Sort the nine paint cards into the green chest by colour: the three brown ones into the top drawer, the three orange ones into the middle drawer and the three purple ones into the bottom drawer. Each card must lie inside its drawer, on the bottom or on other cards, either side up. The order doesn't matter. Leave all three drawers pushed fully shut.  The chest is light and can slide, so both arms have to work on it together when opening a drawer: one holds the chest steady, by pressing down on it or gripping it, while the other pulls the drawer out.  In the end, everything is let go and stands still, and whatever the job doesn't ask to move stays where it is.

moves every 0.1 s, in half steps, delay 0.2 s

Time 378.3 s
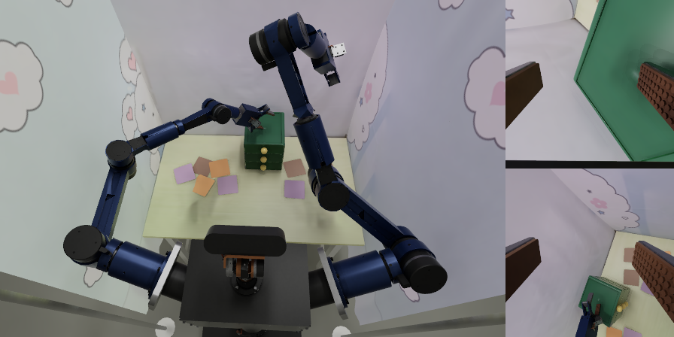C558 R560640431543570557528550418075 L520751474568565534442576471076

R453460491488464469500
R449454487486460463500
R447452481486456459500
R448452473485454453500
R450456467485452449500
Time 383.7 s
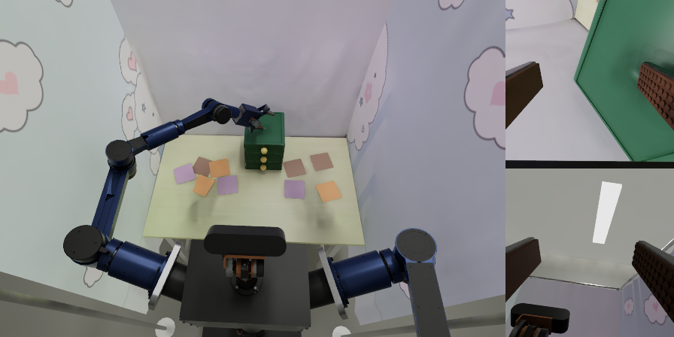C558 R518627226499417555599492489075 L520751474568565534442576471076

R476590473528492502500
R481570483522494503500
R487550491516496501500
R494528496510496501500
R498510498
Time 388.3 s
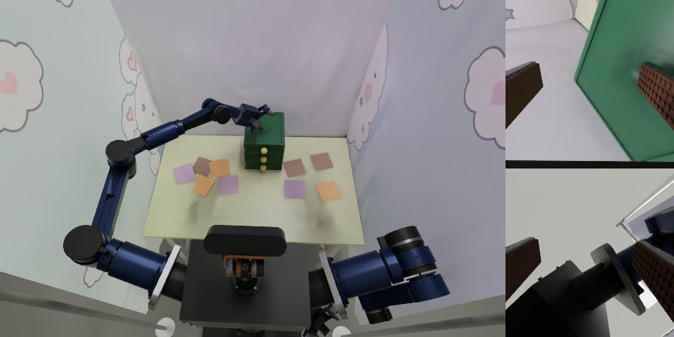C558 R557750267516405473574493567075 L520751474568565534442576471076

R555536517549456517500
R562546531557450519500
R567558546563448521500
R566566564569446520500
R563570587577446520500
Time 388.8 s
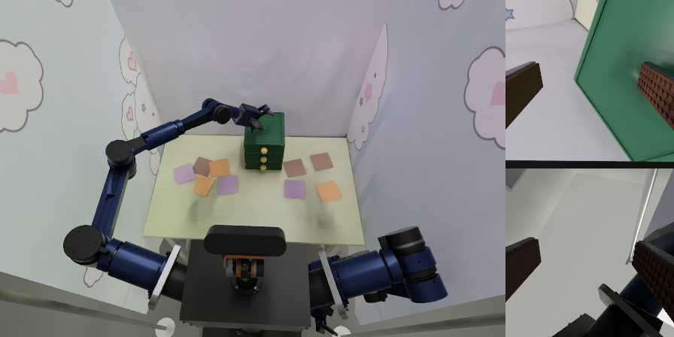C558 R572759272547429448545468584075 L520751474568565534442576471076

R556570609581446520500
R545566632583448519500
R530556649585450521500
R517542661583454521500
R501524666581458523500
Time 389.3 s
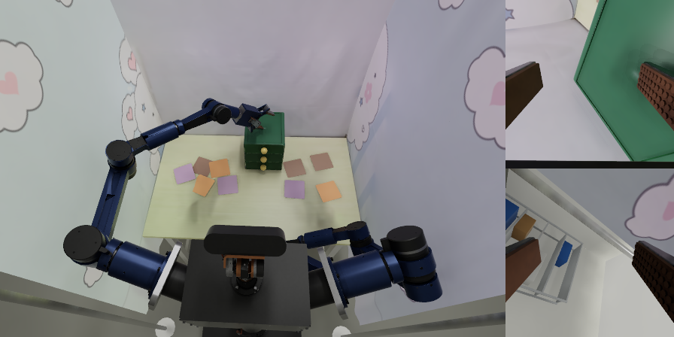C558 R587778301585485449517417553075 L520751474568565534442576471076

R489506663577462524500
R479490653571466522500
R472480638563470521500
R468472616553476517500
R471470592543480516500
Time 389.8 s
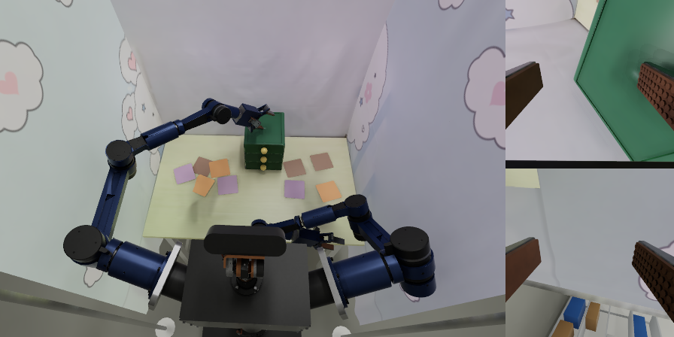C558 R585782344595529490528404492075 L520751474568565534442576471076

R478474565531486512500
R486482537518492507500
R495494512506496502500
hold
hold
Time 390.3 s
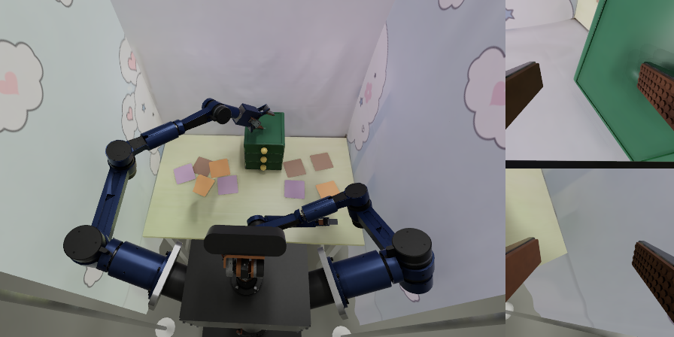C558 R579776362591539513541415469075 L520751474568565534442576471076

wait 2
R498504502502500502500
R494514506504502506500
R489526513509502510500
R483538521513502513500
R478550529515502515500
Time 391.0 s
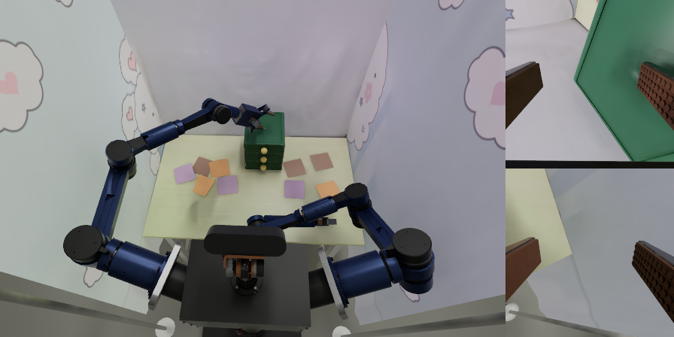C558 R578778363590542514544417466075 L520751474568565534442576471076

R472558540519502519500
R465564548523502523500
R461564560525500523500
R458564570527496525500
R452560581530492526500
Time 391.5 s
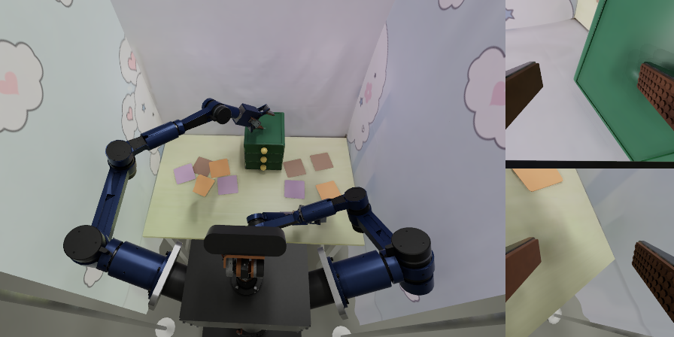C558 R570793375581554522557434451075 L520751474568565534442576471076

R451554589529490524500
R447544597531488522500
R445534599531486522500
R443526599531482520500
R441514597531478516500
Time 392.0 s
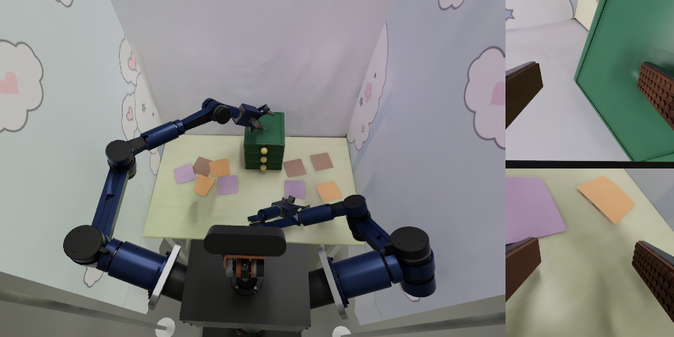C558 R556808400563562547575467443075 L520751474568565534442576471076

R439506592529476514500
R437498586529474510500
R436492576527472509500
R437490562524472505500
R439488551522472503500
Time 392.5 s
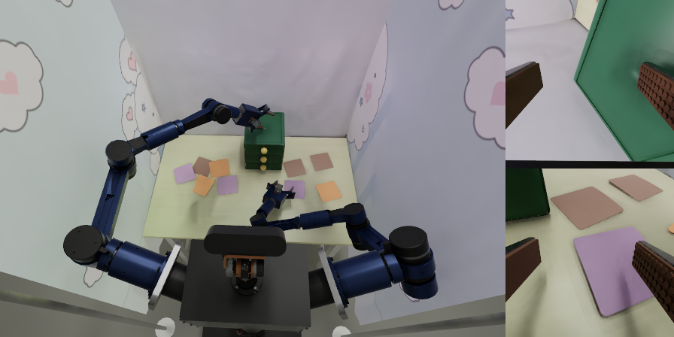C558 R538810426539552576590494457075 L520751474568565534442576471076

R440488539518472501500
R446490531516474499500
R449492521514476497500
R459494512512480497500
R466496508508484498500
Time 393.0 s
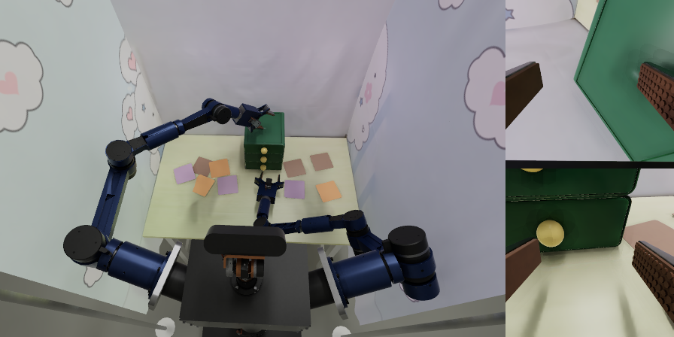C558 R521806438516536592598502482075 L520751474568565534442576471076

R474498505506490498500
R486500503504494498500
R496502500
hold
hold
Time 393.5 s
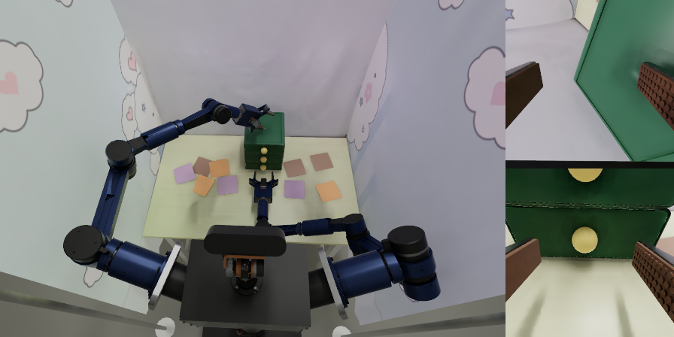C558 R514805440506530595600500494075 L520751474568565534442576471076

hold
hold
R500502508500500500493 L500500502500500500477
R499506516500500500493 L500500500500500500477
R501504510500500500495 L500500500500500500484
R499502510500500500492 L500500500500500500493
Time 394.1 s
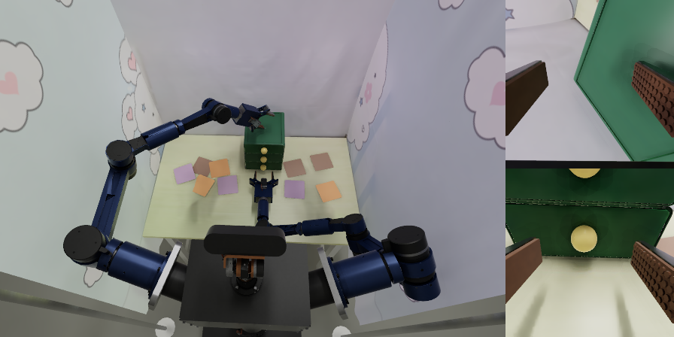C558 R514806441506530595600500494071 L520751474568565534442576471061

R499506514500500500492 L502500500500500500494
R501504512500500500494 L500500500500500500495
R500502508500500500492 L500506500
R500502508500500500492 L500510500
R500502508500500500495 L500510500
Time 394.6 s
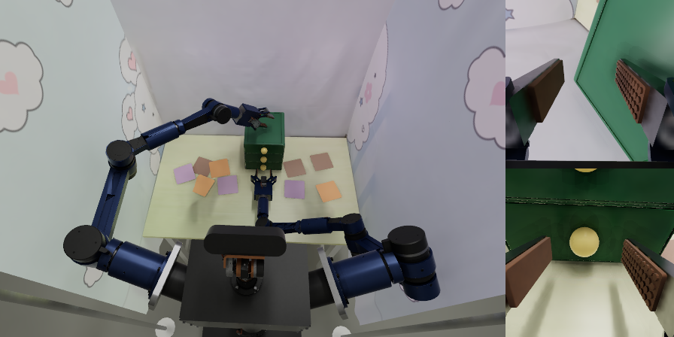C558 R514807444506530595600500494059 L520751474568565534442576471045

R500502506 L500510500
R500502504 L500510500
R498502504 L500510500
R498502504 L500508500
R500500504 L500504500
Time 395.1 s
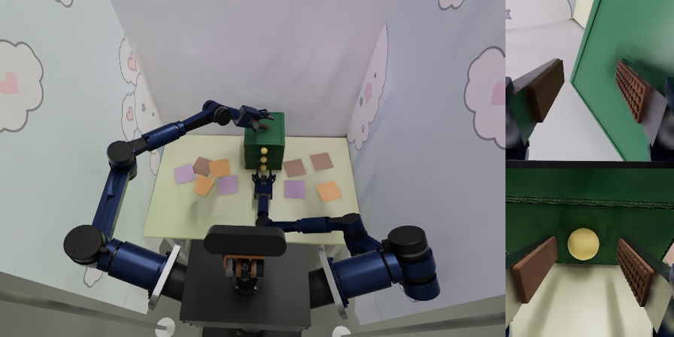C558 R514808446506530595600500494053 L520753473568565534442576471045

R500500504500500500492 L500504500
R500502504500500500492 L500506500
R500502504500500502495 L500506500
R500502504 L500504500
R500502506 L500504500
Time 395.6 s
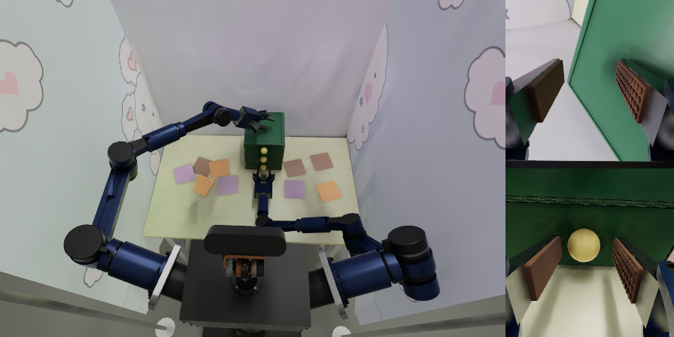C558 R514808447505531595600500494045 L520755473568565534442576471045

R500502504 L500504500
R500500504 L500504500
R500500504 L500504500
R500502504 L500504500
L500504500
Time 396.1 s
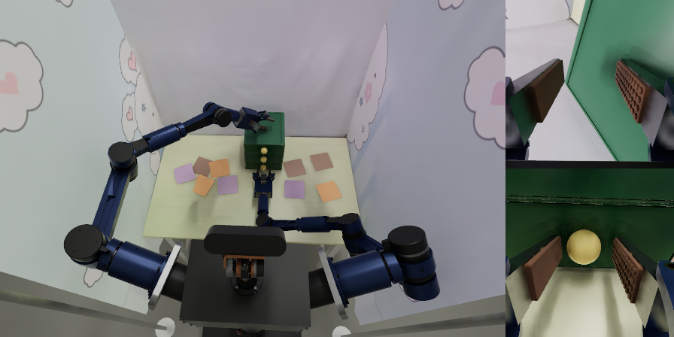C558 R514809448505530595600500494045 L520756473568565534442576471045

L500506500
L500506500
hold
hold
hold
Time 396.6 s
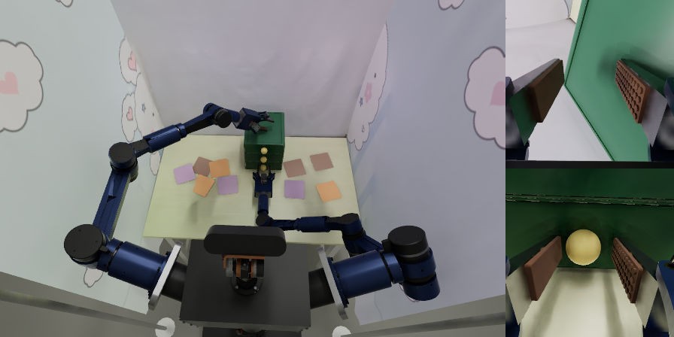C558 R514809449505530595600500494045 L520757473568565534442576471045

hold
hold
L500502500
L500504500
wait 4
L500504500
L500506500
hold
hold
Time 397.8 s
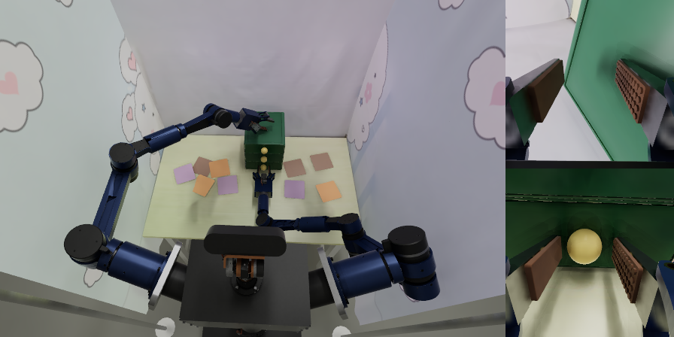C558 R514809449505530595600500494045 L520757474569564534442577471045

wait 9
R498498502500500500492
R498496504500500498492
R500498502500500498484
R500500500500500500484
R500500500500500500488
R500500500500500500491
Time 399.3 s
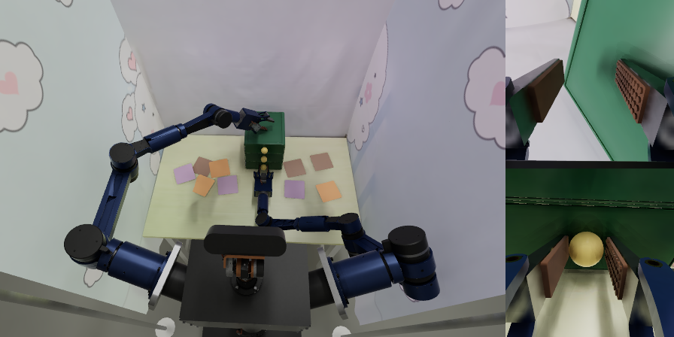C558 R514809449505530595600500494032 L520757474569564534442577471045

R500500500500500500492
R498500500500500500492
R499500488
R499500474
R499500474
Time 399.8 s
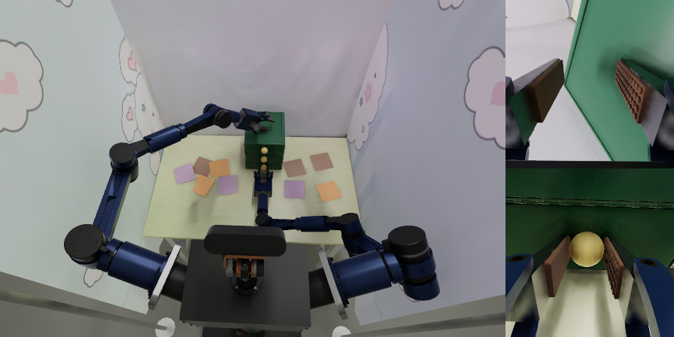C558 R514809449506530595600500494030 L520757474569564534442577471045

R499500474
R498500472
R499502478
R499502478
R497500474
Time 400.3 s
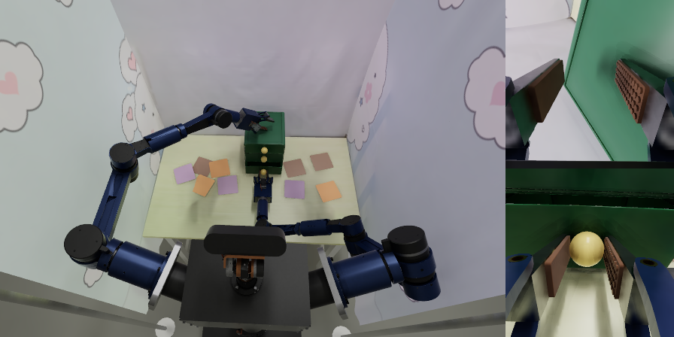C558 R513809442506531595600500494030 L520757474569564534442577472045

R499500474
R499500474
R498502472 L500502498
R499502478
R499500478
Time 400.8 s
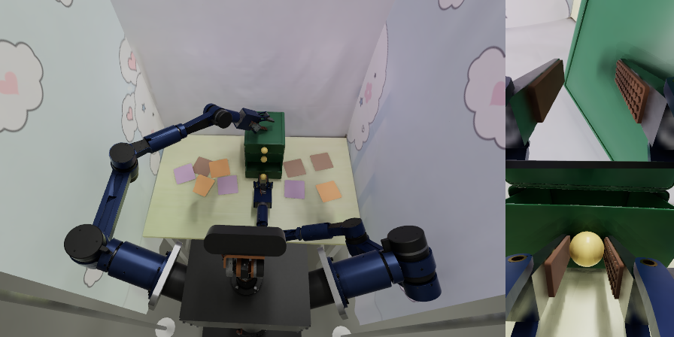C558 R513809435506531595600500494030 L520757474569564534442577471045

R497500474
R497500474
R498500472 L500502498
R498502472
R499502478
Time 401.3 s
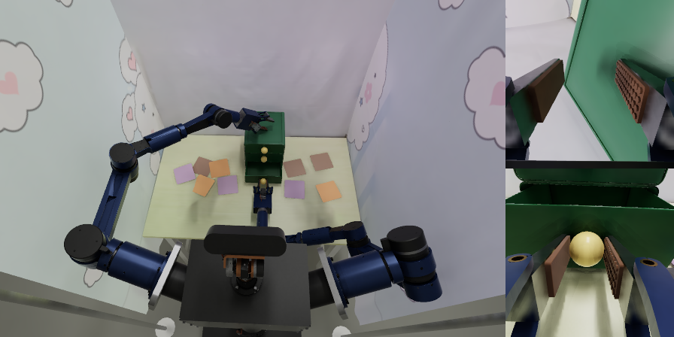C558 R513809428506531595600500494030 L520757474569564534443577471045

R499500478
R499500474
R499502474
R498502472
R499500482
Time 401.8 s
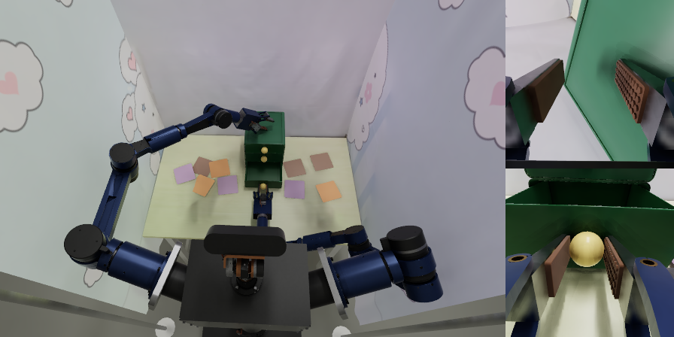C558 R512809421506530595600500494030 L520757474568564535443577471045

R499500486
R499500484 L498502498
R499502490500500500516
R500502498500500500516
R500496492500500500512 L500496498
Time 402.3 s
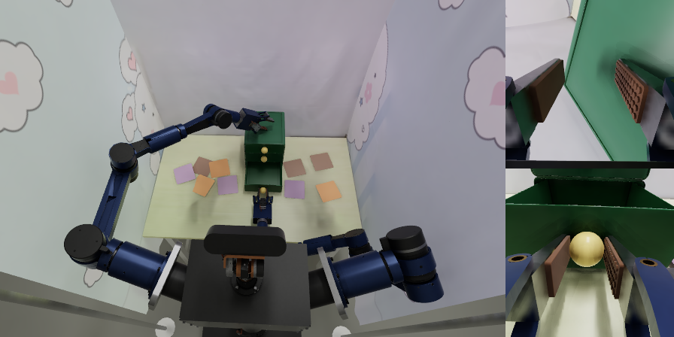C558 R512809417506531595600500494031 L520757474568564535443577471044

R499492482 L500492498
R499494484 L500486500500498500509
R499496488 L500480500500498500509
R499496490 L500480500500500500506
R500496492 L500484502
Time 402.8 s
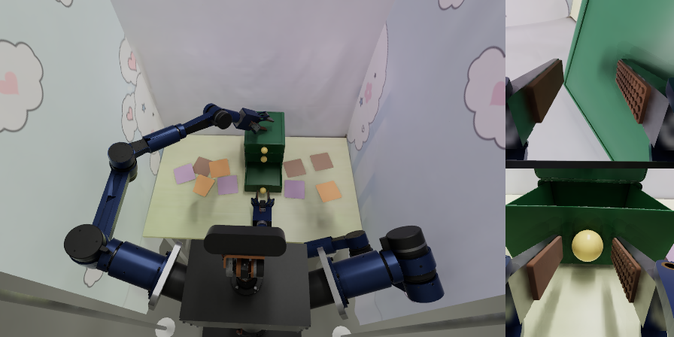C558 R512807413506531595600500494044 L520756473568565535442576471049

R500498492 L500486502500500500494
R500498492 L500484500500500500494
R500496494 L500486500502500500495
R500498494 L498488500
R500498494 L500488500
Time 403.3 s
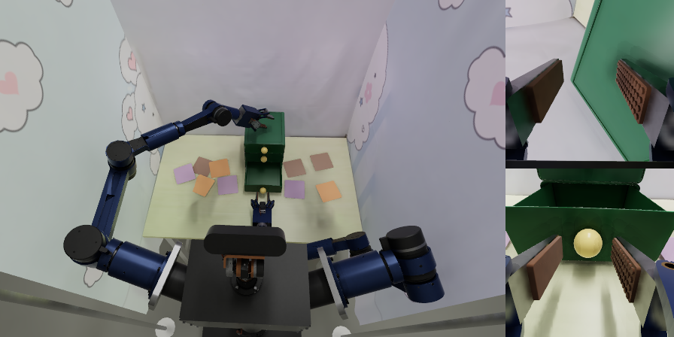C558 R512806411505531595600500494044 L520752474568565535442576471046

R500498496 L500488502
R500496498500500500509 L500494502
R500494498500500500509
R500494498500498500506
R500494498
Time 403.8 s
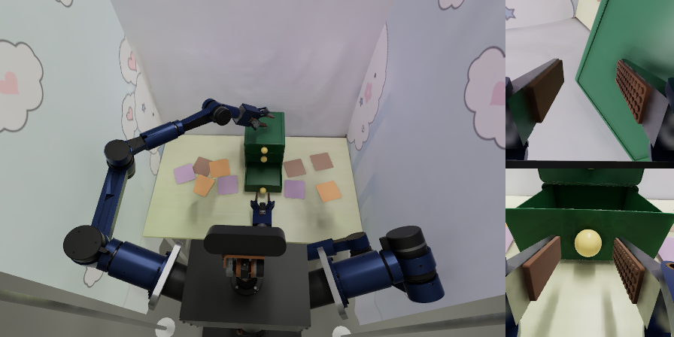C558 R512805410505531595600500494049 L520750473568565535442576471046

R500494500
R500494500
R500496498
R500496498
R500496500
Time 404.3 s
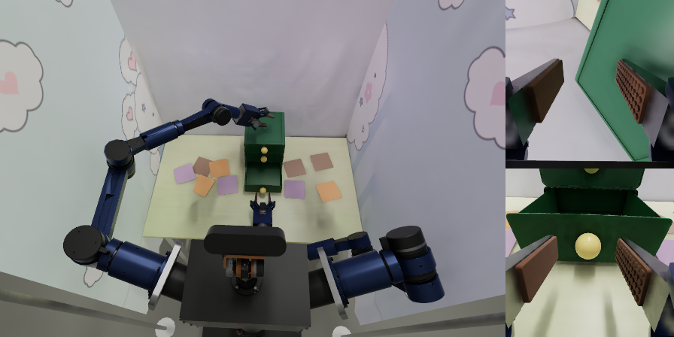C558 R512804409505531595600500495051 L520750473568565535442576471046

R500496500
R500494500500500500494
R500496500500500500494
R500496498500500500495
R500496498
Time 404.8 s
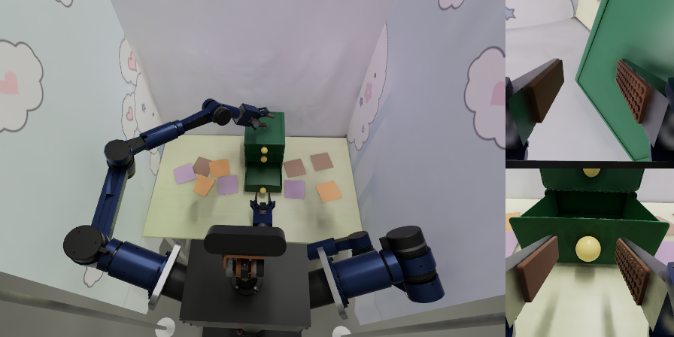C558 R512803409505531595600501495048 L520750473568565535442576471046

R498496500
R500496500
hold
hold
hold
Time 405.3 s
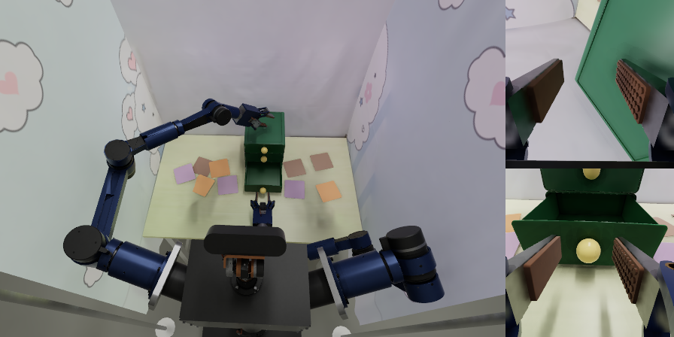C558 R511802408505531595600501495046 L520750473568565535442576471046

hold
R538474536512510505500
R610420598533524514500
R622406605535524514500
R561452551516510505500
R511490509
hold
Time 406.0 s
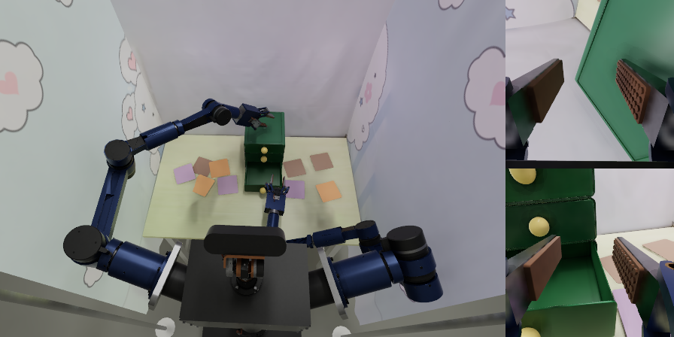C558 R530788424516514598598510482046 L520750473568565535442576471046

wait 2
R500502502
R504504504498502506500
R508508508499506514500
R513512513497508520500
R517514515495510524500
R521516519496514530500
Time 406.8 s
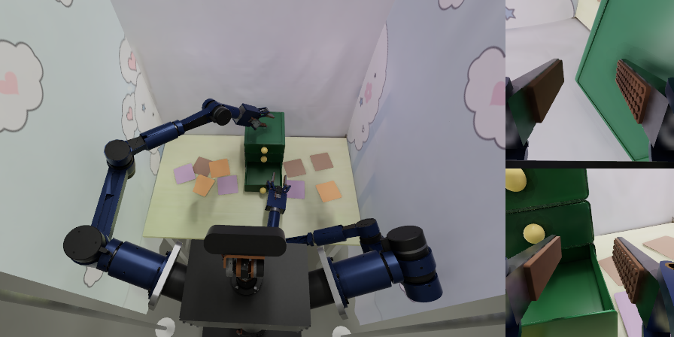C558 R532789426518516597596518479046 L520750473568565535442576471046

R521518521496516534500
R523518521496518536500
R525520519496520540500
R527520517496522542500
R527520515496526542500
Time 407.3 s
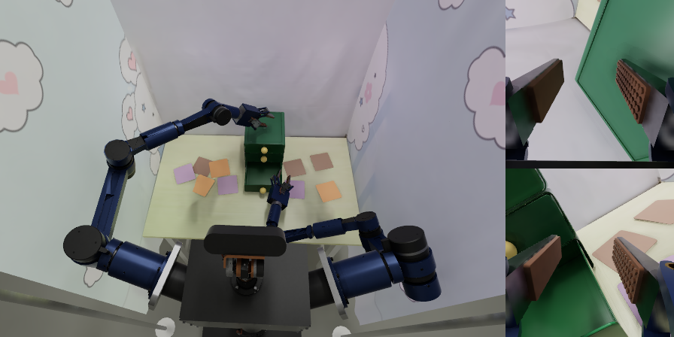C558 R538794431526527593581547464046 L520750473568565535442576471046

R527518515496528542500
R525518511498530544500
R524518507500532544500
R522516505500532542500
R520514503500532540500
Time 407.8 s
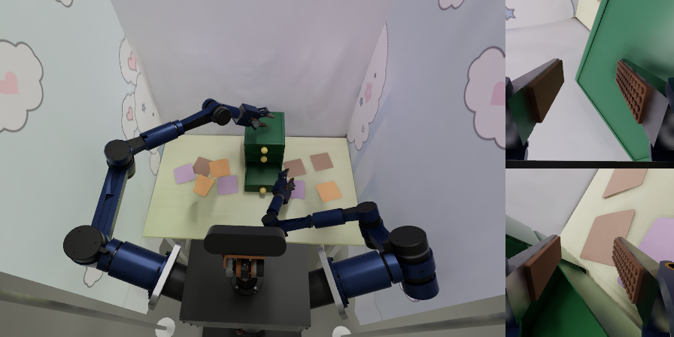C558 R545801433535543583541573445046 L520750473568565535442576471046

R518510499502532538500
R516508497502532534500
R514508495502530530500
R510506495502528528500
R508506494501526524500
